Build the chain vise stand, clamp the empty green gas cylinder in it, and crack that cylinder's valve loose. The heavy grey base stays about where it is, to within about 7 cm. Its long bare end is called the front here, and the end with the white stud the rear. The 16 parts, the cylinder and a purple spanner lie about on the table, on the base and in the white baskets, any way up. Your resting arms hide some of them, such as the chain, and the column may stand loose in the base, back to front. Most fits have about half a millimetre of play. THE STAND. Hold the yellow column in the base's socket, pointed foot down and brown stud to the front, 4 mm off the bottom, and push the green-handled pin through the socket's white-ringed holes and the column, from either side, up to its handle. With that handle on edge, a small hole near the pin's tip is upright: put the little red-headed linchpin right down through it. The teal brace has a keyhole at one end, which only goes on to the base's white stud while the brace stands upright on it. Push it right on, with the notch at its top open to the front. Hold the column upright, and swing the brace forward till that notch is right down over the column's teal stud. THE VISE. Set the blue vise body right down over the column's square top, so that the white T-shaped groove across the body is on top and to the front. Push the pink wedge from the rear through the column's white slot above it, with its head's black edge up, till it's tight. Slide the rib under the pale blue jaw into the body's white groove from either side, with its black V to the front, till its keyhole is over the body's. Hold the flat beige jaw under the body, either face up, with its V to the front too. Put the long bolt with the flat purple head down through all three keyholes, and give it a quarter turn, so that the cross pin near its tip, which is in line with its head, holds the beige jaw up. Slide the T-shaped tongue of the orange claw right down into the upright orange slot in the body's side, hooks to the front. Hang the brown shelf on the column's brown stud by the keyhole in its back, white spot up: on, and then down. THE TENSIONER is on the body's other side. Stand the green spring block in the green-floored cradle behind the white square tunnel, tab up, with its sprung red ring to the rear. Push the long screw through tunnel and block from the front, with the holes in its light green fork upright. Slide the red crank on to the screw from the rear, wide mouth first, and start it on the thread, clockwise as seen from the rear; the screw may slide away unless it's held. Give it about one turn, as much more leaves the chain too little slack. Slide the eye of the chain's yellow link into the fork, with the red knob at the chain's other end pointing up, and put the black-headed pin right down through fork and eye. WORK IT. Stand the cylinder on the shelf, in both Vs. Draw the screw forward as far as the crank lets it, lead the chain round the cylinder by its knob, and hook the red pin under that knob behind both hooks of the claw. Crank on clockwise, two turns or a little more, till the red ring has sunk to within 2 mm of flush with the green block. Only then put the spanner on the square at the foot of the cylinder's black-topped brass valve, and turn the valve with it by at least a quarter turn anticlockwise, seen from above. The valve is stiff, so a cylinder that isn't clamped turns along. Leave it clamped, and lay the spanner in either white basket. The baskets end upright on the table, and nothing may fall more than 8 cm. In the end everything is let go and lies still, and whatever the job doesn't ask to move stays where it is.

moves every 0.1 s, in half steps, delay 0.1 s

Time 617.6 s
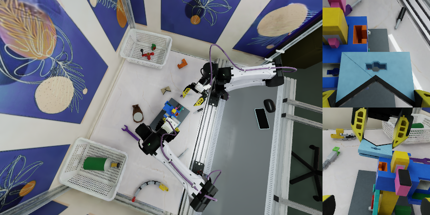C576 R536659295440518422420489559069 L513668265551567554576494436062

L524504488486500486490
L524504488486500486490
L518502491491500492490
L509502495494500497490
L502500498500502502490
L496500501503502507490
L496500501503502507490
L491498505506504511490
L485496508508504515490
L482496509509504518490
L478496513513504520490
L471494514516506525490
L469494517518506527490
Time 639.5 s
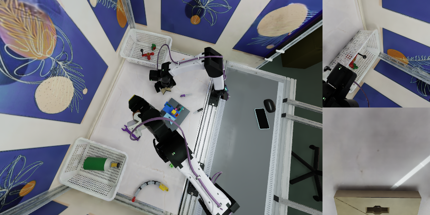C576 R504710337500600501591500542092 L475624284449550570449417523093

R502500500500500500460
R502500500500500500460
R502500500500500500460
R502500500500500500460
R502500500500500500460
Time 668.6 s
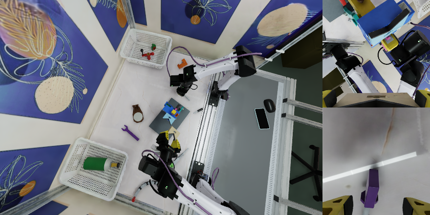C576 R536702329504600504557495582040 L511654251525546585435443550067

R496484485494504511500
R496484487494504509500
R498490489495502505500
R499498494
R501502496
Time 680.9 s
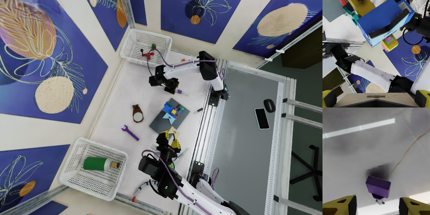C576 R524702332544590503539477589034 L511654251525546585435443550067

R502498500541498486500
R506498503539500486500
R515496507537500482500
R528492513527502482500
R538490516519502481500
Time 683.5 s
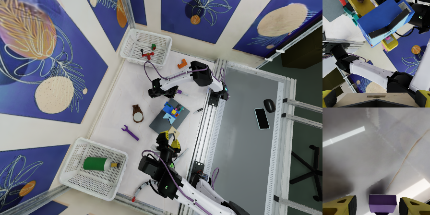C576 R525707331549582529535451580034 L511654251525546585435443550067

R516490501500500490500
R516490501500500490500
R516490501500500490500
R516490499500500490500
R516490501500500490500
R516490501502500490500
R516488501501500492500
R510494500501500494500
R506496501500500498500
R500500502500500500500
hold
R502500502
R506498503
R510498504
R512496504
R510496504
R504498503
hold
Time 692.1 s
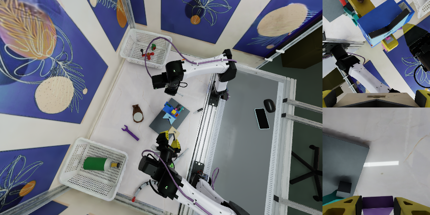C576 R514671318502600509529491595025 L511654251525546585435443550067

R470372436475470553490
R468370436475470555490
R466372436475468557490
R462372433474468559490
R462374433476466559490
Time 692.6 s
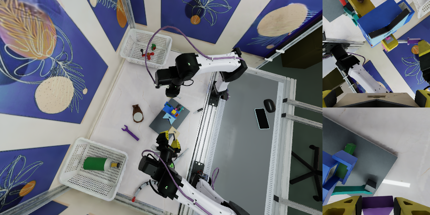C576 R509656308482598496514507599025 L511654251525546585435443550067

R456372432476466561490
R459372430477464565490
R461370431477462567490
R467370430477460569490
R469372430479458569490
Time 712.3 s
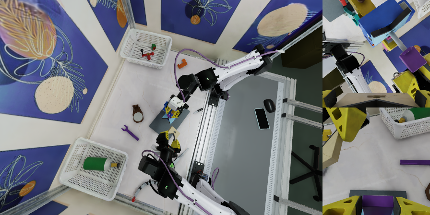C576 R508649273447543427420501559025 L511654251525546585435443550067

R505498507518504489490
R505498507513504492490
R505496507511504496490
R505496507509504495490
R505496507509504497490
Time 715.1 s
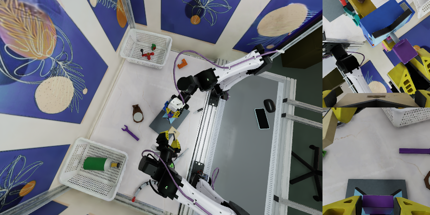C576 R509654275447549431420500561025 L511654251525546585435443550067

R502496500493500503490
R502492498
R502490498
R503492496
R501492496
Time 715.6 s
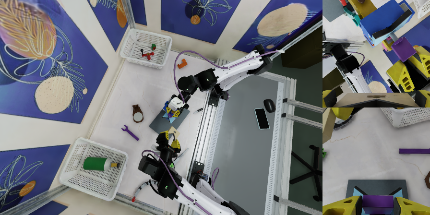C576 R509654275446547430421501561025 L511654251525546585435443550067

R501496496
hold
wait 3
L502500500497500493490
L504500503494502485490
L495506505490502474490
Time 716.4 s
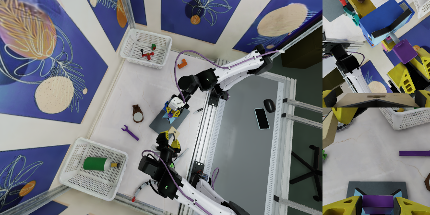C576 R509653275446546430421501561025 L511654251526546585434444550067

L489510508488502464490
L472528512485502465490
L463542516483500469490
L457548515483500477490
L455554517483500481490
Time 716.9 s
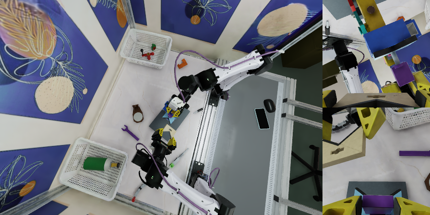C576 R509653275446546430421501561025 L506660254535549580425463555067

L453560517479500482490
L464552512480502487490
L478556513479504480490
L490558515478504476490
L505568521478508472490
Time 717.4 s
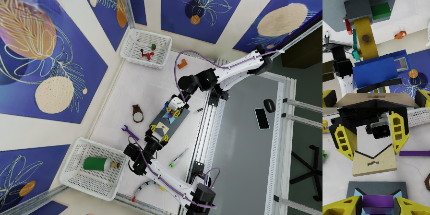C576 R509653275446546430421501561025 L497670257540552576421477558067

L518572525479512470490
L525560520482512473490
L527538521485508479490
L529518521490506486490
L529508523492504489490
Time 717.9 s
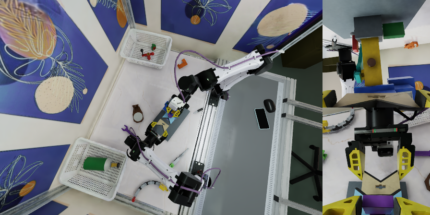C576 R509653275446546430421501561025 L499681263552551569423493563067

L525510522493502491490
L519508519495500493490
L514506516497500495490
L514504514
L516504515
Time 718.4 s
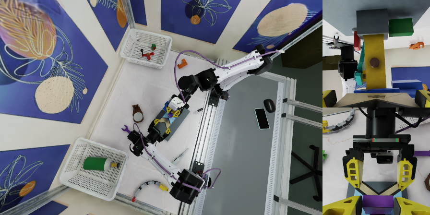C576 R509653275446546430421501561025 L502681266554551566424496565067

L518502515
L515502510
L511500506
L508498503
L506498501
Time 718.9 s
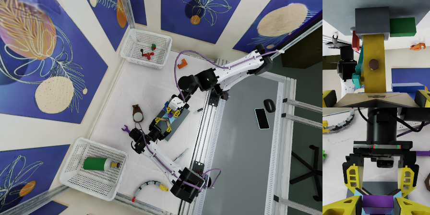C576 R509653275446546430421501561025 L504682269555552566424498565067

L508498501
L508498499
L508496499
L506494501
L504492501
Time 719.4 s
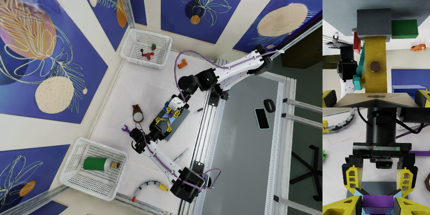C576 R509653275446546430421501561025 L504683269555552565424499565067

L502492500
L500492500
L500496500
hold
hold
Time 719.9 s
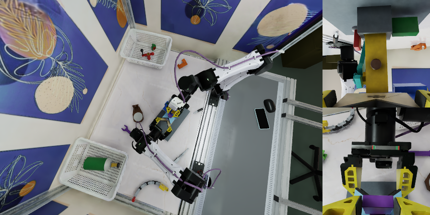C576 R509653275446546430421501561025 L505682269555552566424498565067

L503496505
L509496510
L508494511
L510494512
L508494513502500498490
L508494511
L508494511
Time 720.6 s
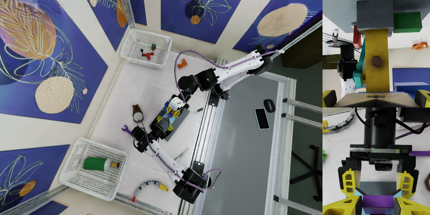C576 R509653275446546430421501561025 L507681270556552565424498565067

L505494509
L501494506
L499496504
L499496504
L499498504
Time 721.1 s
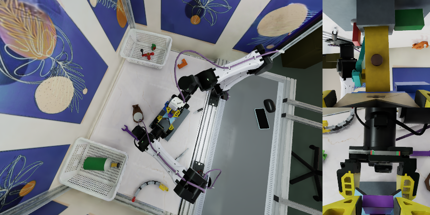C576 R509653275446546430421501561025 L507681271556551565424499565067

L499496504
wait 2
R500504500
R498506500500502500490
R498510500
R498514500500504498490
R498518502
R496522501
R496526501
R496526501
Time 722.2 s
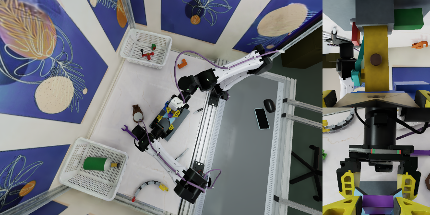C576 R509654275446546430421501561025 L507680271556551566424499565067

R496528501
R496530501
R496526501
R500500500500500500490
L502496500
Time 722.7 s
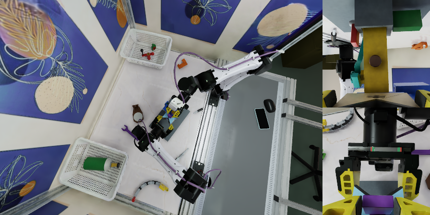C576 R509656275446546429421501561025 L507681271555552565424498565067

L502496500
L502496500
R502506500501502496490 L502496500
R502514500503502494490 L502496500
R504518501504502490490 L502496500
R506522501504502490490
R506522501504502490490
R506524501504502490490 L500496498
R506526501504502490490
R506528501504502490490 L500496498
R506530501504502490490 L500496498
R506530501504502490490 L500496498
R506532501504502490490 L500496498
R506534501504502490490
R504536501504502490490
R504536501504502490490
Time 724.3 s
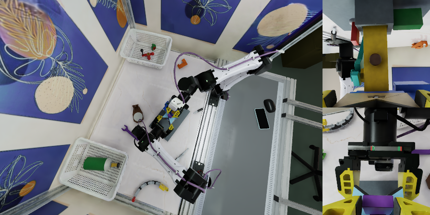C576 R509656275446546429421501561025 L507680272556551566424499565067

R504538501504502490490
R504540503504502490490
R504540503504502490490
R504534503503502492490
R504534503503502492490
R504534503503502492490
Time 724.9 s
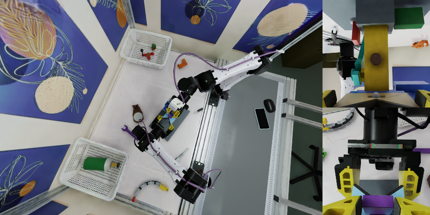C576 R510657275446546429421502561025 L507680271556551566424499565067

R504530503503504492490
R504522503503502492490
R504520503503502492490
R504520503505502493490
R504518503505502493490
R504518503503502492490
R504516503503508494490
R504514503503512494490
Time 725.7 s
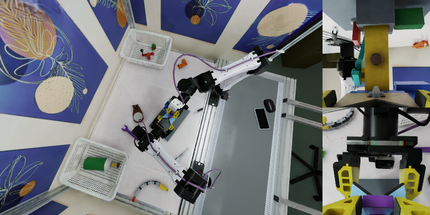C576 R510658275446546430421502561025 L507680271556551565424499565067

R502512502503520496490
R503508505502526498490
R501506504500532498490
R501504504500534500490
R499502506500536498490
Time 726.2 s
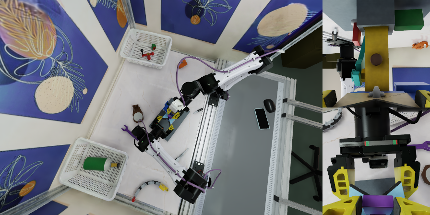C576 R509658274437546437429500571025 L507681271556551565424499565067

R499502508498536498490
R499502508498536498490
R499502508498536498490
R498502510498538498490
R498502510496538497490
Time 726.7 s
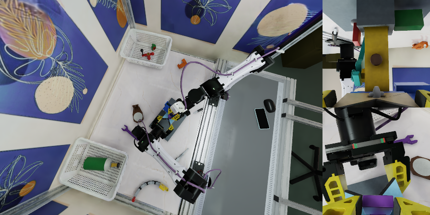C576 R509659274426547452446499584025 L507681271556551565424499565067

R498502510496538499490
R498502510496538499490
R498502510496538497490
R496504510496536497490
R496502510498536498490
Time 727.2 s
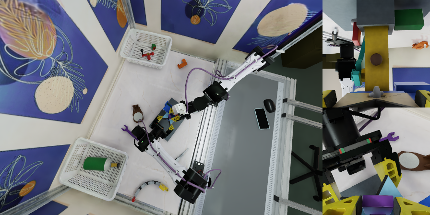C576 R510658275416545469465500594025 L507680271556551565424499565067

R497502508499536496490
R497504508499536496490
R497504508499536496490
R499504508499536496490
R499504508499536494490
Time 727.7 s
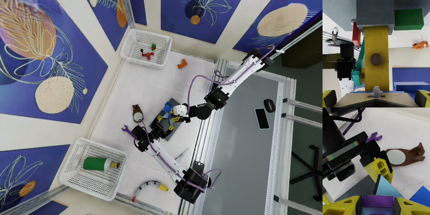C576 R510658275411545487486500599025 L507680271556551565424499565067

R499504508499536494490
R499504508499536496490
R499504508497536495490
R499504508497536495490
R499504508497536495490
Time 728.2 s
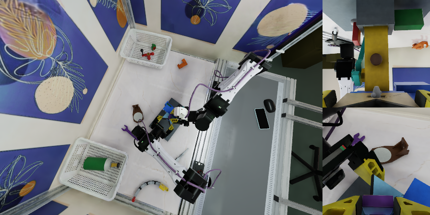C576 R510658275411545507507499600025 L507680271556551565424499565067

R501504508497536495490
R501504508497534495490
R501504508496534497490
R501504506496534497490
R501504506496536497490
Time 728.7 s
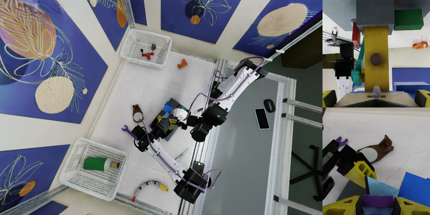C576 R509658275414545526528499596025 L507680271556551565424499565067

R503504509494536497490
R503504509494536497490
R503504509494536497490
R503504509494536497490
R505504509494534497490
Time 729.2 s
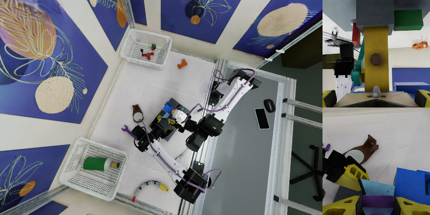C576 R509658275422545543548498588025 L507681271555552565424499565067

R505504509494534499490
R505504509494530499490
R505504509494526499490
R505504509496518499490
R505504507496512499490
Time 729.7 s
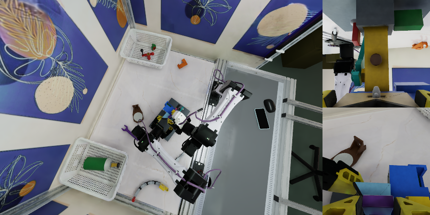C576 R509658275430545555561499579025 L507680271555552565424499565067

R503506507496508499490
R501506504496506497490
R499506504497504495490
R500506502499504496490
R500506502
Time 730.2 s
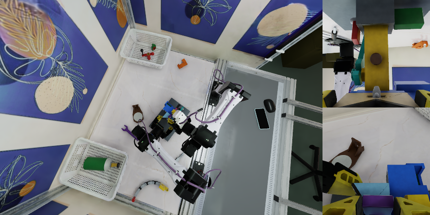C576 R510658276431545557564501577025 L507680271556551566424499565067

R502506500
R502506500
R502506500
R500502500498500498490
R498498500500500500490
R500498500500500500519 L500500500502500502522
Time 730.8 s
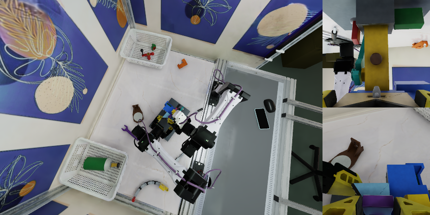C576 R510658276431545557564501577025 L507680271556551566424499565067

R500498500500500500519 L500500500502500502522
R500498500500500500517 L500500500500500502519
R498486502 L496522489487500508500
R500486502 L494534487482500509500
R500488502 L494536485480498509500
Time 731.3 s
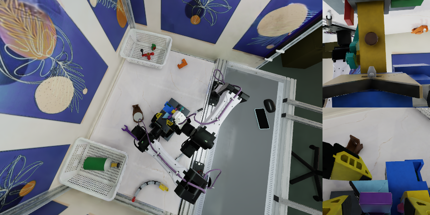C576 R510660275432546557565500576043 L508676273558542570424496565088

R500482502502492502500 L484526473480498509500
R500478500502486502500 L476516462480498509500
R500474498501482504500 L473504455484502512500
R502468498497480506500 L470496450488504514500
R500464500497478506500 L481498456491508517500
R500458500497478506500 L494502463493512519500
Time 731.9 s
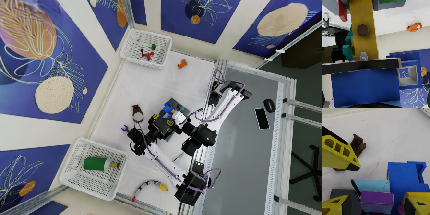C576 R510660275429546554560498580043 L503671270554544571425488565088

R500454498497476506500 L501506470496514524500
R500450498497476508500 L500502474498516526500
R500450500497476508500 L498498475501514529500
R500448500496476510500 L496490475503514533500
R500448500494476509500 L496490475505514533500
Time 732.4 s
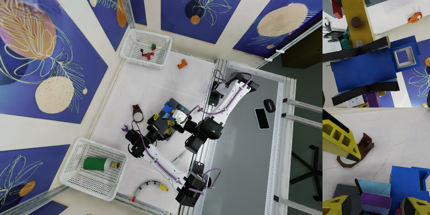C576 R510657275424547544549497587043 L502667269554545571433472568088

R499448504492476509500 L496488477504514535500
R501452520485484508514 L494490477506516537483
R504456537478492509514 L494490477508516538483
R509466558470508507507 L493490479509518542491
R511474571466520509500 L493488479511518544500
